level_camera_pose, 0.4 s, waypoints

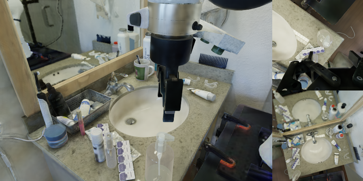R 63 243 333, 0 100 0, 0 0 -100, 87. Camera 503, 0 51 86, 100 1 0
R516561333500600500500500400087

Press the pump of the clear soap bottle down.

R515561333500600500500500400087
